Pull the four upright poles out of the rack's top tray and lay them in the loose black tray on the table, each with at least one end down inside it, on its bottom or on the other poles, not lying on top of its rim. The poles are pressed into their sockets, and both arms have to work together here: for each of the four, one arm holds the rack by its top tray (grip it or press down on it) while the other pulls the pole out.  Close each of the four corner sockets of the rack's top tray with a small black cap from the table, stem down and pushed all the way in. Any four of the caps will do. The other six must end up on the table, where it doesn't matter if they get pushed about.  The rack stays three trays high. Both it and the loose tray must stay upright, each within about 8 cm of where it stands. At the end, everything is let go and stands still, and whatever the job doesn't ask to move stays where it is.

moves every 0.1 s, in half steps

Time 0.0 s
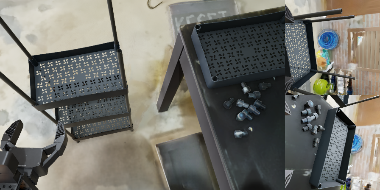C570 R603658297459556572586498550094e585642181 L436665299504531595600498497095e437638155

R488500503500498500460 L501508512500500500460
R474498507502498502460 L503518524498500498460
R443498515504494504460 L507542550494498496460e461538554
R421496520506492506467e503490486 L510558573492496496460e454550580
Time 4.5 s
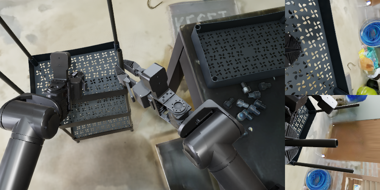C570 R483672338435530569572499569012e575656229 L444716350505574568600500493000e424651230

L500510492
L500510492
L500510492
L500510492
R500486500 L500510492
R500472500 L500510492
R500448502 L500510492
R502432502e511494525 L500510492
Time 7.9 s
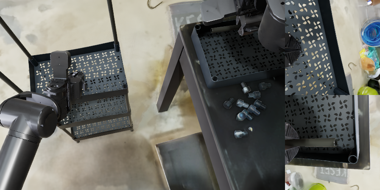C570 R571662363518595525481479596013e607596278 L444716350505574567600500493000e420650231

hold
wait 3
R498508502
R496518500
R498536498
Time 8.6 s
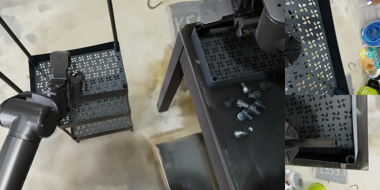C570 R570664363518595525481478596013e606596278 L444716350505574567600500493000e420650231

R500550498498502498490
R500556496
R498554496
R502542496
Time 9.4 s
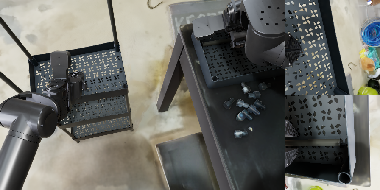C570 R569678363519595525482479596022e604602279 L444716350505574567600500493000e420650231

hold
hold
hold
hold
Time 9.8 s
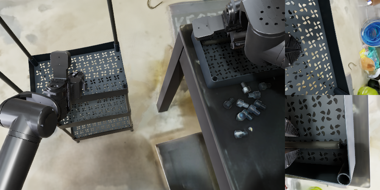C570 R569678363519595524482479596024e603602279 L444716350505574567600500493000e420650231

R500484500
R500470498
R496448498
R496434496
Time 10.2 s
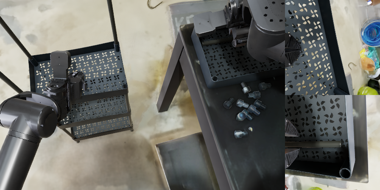C570 R569671361519595523482480596024e605600278 L444716350505574567600500493000e420650231

R474432503505500518500
R454440506508500534500
R417450510511502555518
R387462510510504567518
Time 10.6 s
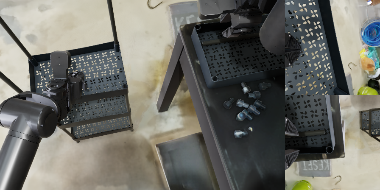C570 R555660363490595529490470595032e608599275 L444716350505574567600500493000e420650231

R373472511512508573514
R367480513512510575505e493576476
R363494511510514573500e477594475
R361504511508516575500
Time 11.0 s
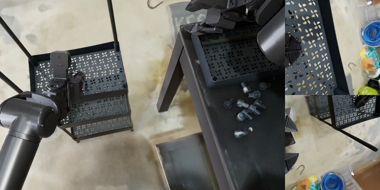C570 R531656366451578538512463592041e607611271 L444716350505574567600500493000e420650231

R365514509506520572500
R371524511502526570500
R371542509498532566500
R377552509497538564500e385620444
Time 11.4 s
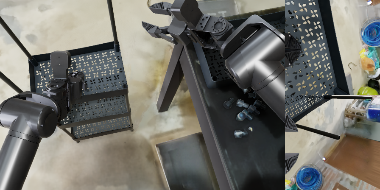C570 R500659370427540556550475583041e592634264 L444716350505574567600500493000e420650231

R396560504493538556500e379602441
R414566501489536549500
R448550503490526532500
R468540498493516520500
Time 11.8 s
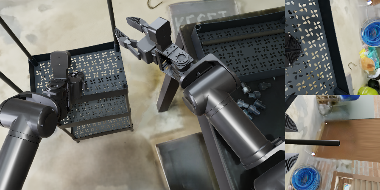C570 R484669370431523568570496572041e573648256 L444716350505574567600500493000e420650231

R492514506498508508500
R498512500e500500502
hold
hold
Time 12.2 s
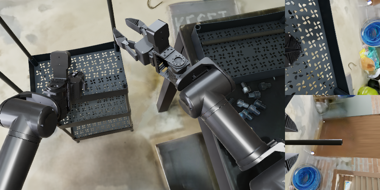C570 R483671370432521571572500569041e571648255 L444716350505574567600500493000e420650231

hold
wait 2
R493500510
R485502519
R468502530 L500506496
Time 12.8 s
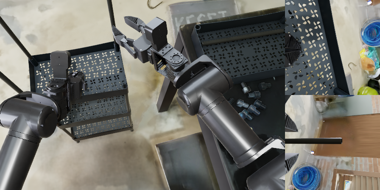C570 R481671373433521571572499569041e568647258 L444716350505574567600500493000e420650231

R460504540 L500510492
R464502534e470474544 L500510492
R473502525e482476537 L501510490
R487504513500500498460 L503510490
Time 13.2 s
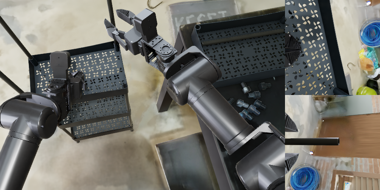C570 R476672379433521571572499569037e563643265 L444716350505573568600500493000e420650231

R492502504500500500460 L503510490
R496502500500500500468 L501510490
R496502500500500500489e506494506 L501510490
R496500500500500500488e506494506 L503510490
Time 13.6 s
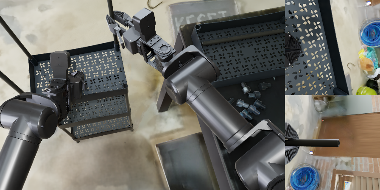C570 R475672380433521571573500569013e562642266 L444716350505573568600500493000e420650231

R498502498500498500488 L503510490
L501510490
L501510490
L503510490
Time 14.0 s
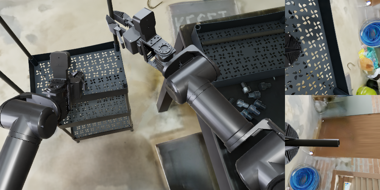C570 R475672380432521571572500569013e562642266 L444716350505573568600500493000e420650231

L503510490
L501510490
L501510490
L503510490
L503510490
L501510490
R500486500 L501510490
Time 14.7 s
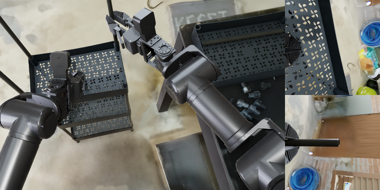C570 R475672380432520571572500569013e562642266 L444716350505573568600500493000e420650231

R500472500 L503510490
R500446500 L503510490
R500428502 L501510490
R510416505506496492490 L501510490
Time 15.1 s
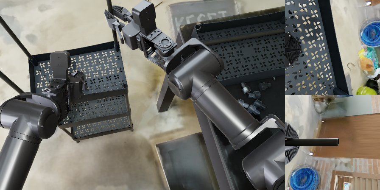C570 R475665379432522570572500569013e566642266 L444716350505573568600500493000e420650231

R518410505509490482490e554462535 L503510490
R554400503514476461490e587432551 L503510490
R584400499517466443490 L501510490
R614404500517466437490 L501510490
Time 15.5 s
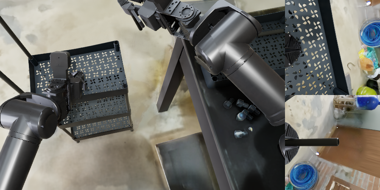C570 R485650379430537561557478579013e582630275 L444716350505573568600500493000e420650231

R619420490514466435490 L503510490
R629442485508470434490 L501496488
R633454481505472436490 L501482484
R635474477501476440490 L499456478502498500500
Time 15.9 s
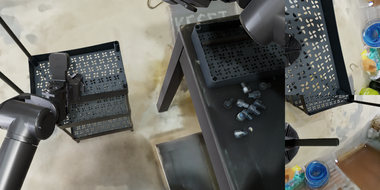C570 R515639374444569546517455588013e601605279 L443716347503575566600501494000e420650228

R636484475499480442490e549436487 L505430480510496499500
R634500469495484446490e541452480 L500408460532482500540
R630510465493488450490 L490404433546472500540
R630524463489492451490 L482422397550470499535
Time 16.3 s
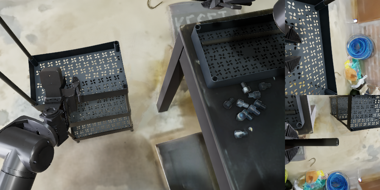C570 R543640367470588536490460591013e610595275 L439700337490558581599503510031e419653209

R624534461488496453490 L466424390556468501516
R618550458486500455490 L448446389550474503506
R611564456484502459490 L435464396542484502500
R580572464486506469490e509518488 L416484425530494504500
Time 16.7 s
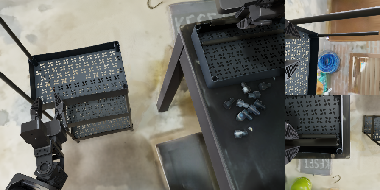C570 R567652359499596526481474595013e614592271 L427690317476528593597499526042e419649182

R556574473489508477490e498528496 L411510441516500505500
R523562483493504490490 L428508468510502505500
R504544494 L455506484506502502500
R496520502 L480500497
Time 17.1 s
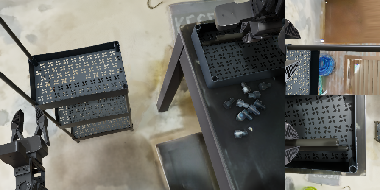C570 R573662356507597522482479596013e614596271 L415692311476522595597500524042e416645176

R496508500 L494496502
L502490504
R496498502 L502490504
R496498502 L502490504
L502490504
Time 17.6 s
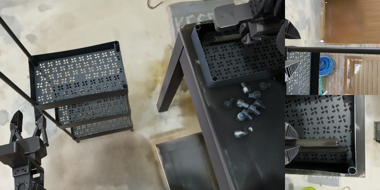C570 R572663356507597522481480596013e614596271 L414693310476522595597500525042e416645176

L502492504
L502492504
L502494502
L502496502
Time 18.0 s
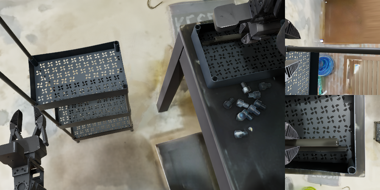C570 R572663356507597522481480596013e614596271 L414692311476521595597500524042e416645176

hold
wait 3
R500510500500500498490
R498518498
R498538496500502498490
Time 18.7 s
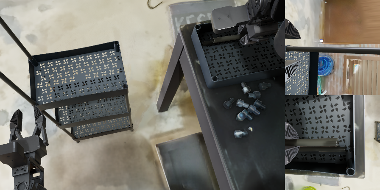C570 R571665356508597523481479596013e613597271 L414692311476521595597500524042e416645176

R498550498
R498556496
R500554496
R502542496
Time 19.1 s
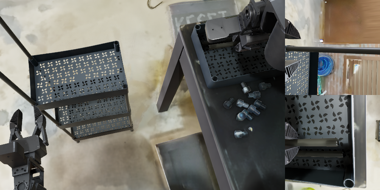C570 R571675356508597523481479596013e612601272 L414692311476521595597500524042e416645176

R502532496
R502518498500502500514
R502510496500502500512
R502504498500500500511
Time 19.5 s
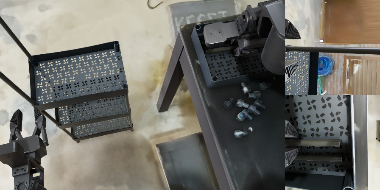C570 R571678356508597523482478596022e611602272 L414692311476521595597500524042e416645176

hold
R504502498
R504502498
R504502498
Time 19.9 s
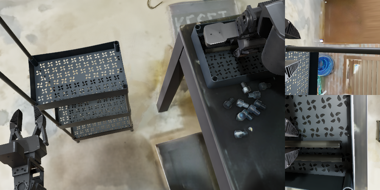C570 R571678356508597523482478596024e611602272 L414692311476521595597500524042e416645176

hold
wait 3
R500488500
R498474498
R496448498
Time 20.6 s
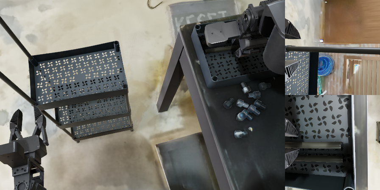C570 R571675355509597522482480596024e612601271 L414692311476521595597500524042e416645176

R496430498
R482424499503498516500
R470428496504494532500
R448434491509494551510
